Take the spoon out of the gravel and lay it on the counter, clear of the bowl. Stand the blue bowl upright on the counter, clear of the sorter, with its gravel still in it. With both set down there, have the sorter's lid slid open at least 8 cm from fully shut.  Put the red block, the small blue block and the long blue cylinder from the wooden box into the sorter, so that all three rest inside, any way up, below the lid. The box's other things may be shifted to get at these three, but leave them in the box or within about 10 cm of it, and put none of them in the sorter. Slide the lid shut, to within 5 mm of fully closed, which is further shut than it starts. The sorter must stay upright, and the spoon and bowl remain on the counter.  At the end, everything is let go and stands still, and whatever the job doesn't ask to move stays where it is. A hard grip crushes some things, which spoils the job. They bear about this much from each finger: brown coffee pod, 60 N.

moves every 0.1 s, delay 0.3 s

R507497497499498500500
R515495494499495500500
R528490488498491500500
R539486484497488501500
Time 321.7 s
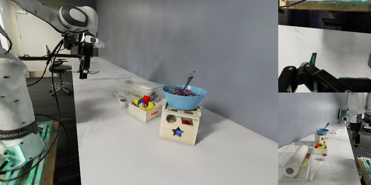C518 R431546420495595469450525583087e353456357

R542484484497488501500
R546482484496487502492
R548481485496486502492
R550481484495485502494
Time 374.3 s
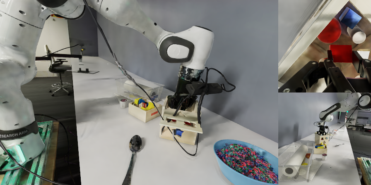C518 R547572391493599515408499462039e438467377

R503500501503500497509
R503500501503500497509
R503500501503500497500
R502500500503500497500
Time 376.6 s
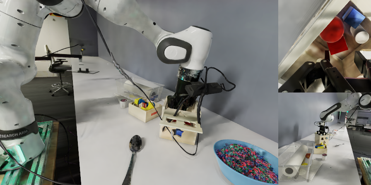C518 R547570391497598518408504462048e436465376

R487448513492502512500
R483470526490503514500
R482489535489504516500
R483500539488504516500
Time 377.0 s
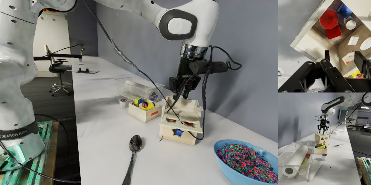C518 R546550391494598519408502461048e431462375

R485505538487504517500
R487505536487504516500
R488505535486504516500
R488504536486504516500
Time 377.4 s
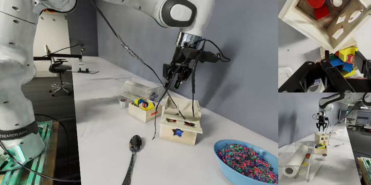C518 R537544402481597513408487463048e432462378

R488503536486504516500
R488507535487504515500
R487512534487504514500
R488514530488503512500
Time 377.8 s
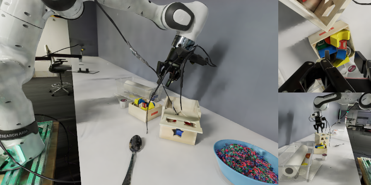C518 R529545415465594506411469466048e437467384

R489520523489503510500
R491523515491502507500
R492523509492502505500
R493519505493502504500
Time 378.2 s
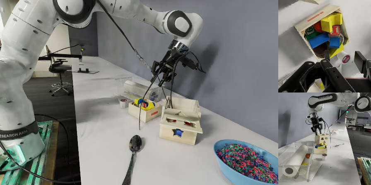C518 R522547426452588499416454471048e443474389

R494515502493502503500
R495513499494502502500
R496512498495502501500
R497512497495502500500
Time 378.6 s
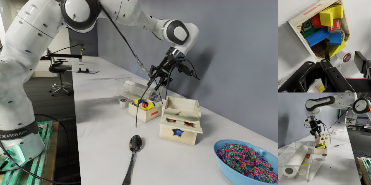C518 R519554430448585497418449473048e445477392

R498513497495502500500
R498512497496501499500
R498512498496501499500
R498509498496501499500
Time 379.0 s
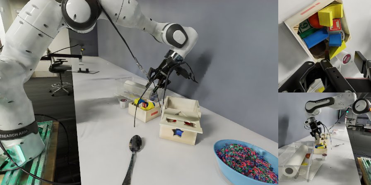C518 R517557430446584496419447474048e445478392

R499506497496501499500
R500503497496501499500
R501501497496501498500
R501500497496501498500
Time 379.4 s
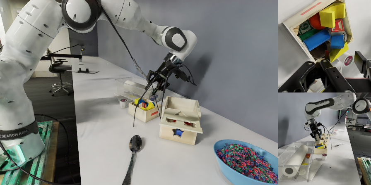C518 R516560430445584496420446474048e445478393

R501500497496501498500
R501500497496501499500
R501500497497501499500
R501500498
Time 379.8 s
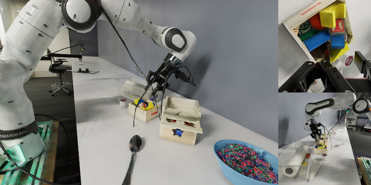C518 R516560430445584495420446475048e445478393

hold
hold
hold
hold
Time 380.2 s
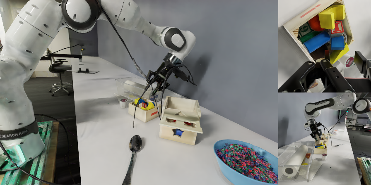C518 R516560430446584493419446477048e445478393

hold
hold
hold
R494509500
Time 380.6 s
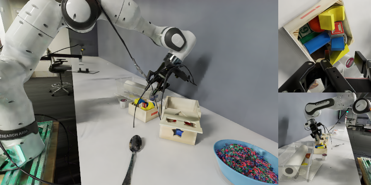C518 R516560429446584493419446477048e445477393

R489517499
R488517498
R486518498
R486515497
R487513498
R488511498
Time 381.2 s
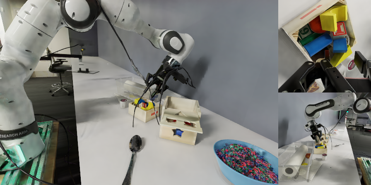C518 R514564430446584493419446478048e444477393

R490508498
R491507499
R492507499
R492507499
